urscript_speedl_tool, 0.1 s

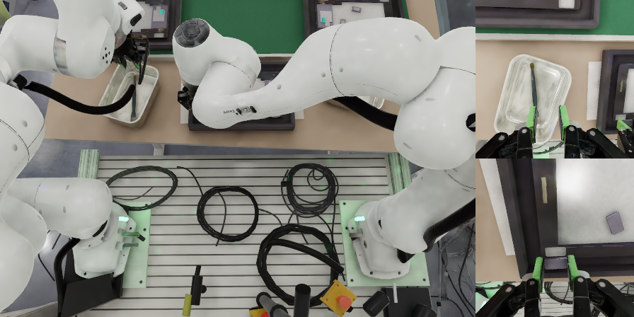R -86 915 438, 0 100 0, 100 0 2, 28. L -277 814 522, 0 99 17, 100 0 1, 27. Camera 973, 0 95 31, 100 0 0

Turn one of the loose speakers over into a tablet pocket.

speedl(in_tool([0.012, -0.001, 0.040, 0.00, 0.00, 0.00]), a=5) # right
rq_move(255) # right
speedl(in_tool([0.000, 0.000, 0.000, 0.00, 0.00, 0.00]), a=5) # left
rq_move(171) # left
